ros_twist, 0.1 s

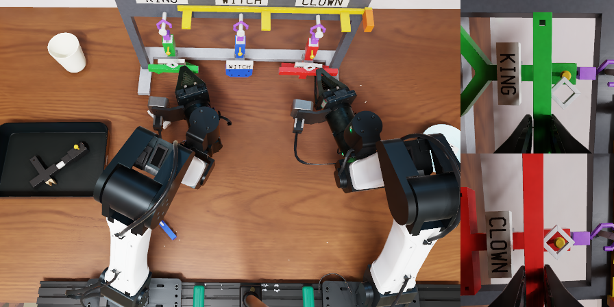R 467 -154 141, 95 32 1, 0 -2 100, 12. L 471 150 141, 95 31 0, -1 1 100, 12. Camera 10 43 892, 34 1 -94, 1 -100 0

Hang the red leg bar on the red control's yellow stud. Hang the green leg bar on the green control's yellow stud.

right_twist: {linear: {x: 0.016, y: -0.007, z: 0.010}, angular: {x: 0.00, y: 0.00, z: 0.00}}
right_gripper: {position: 0.000}
left_twist: {linear: {x: 0.020, y: 0.010, z: 0.010}, angular: {x: 0.00, y: 0.00, z: 0.00}}
left_gripper: {position: 0.000}
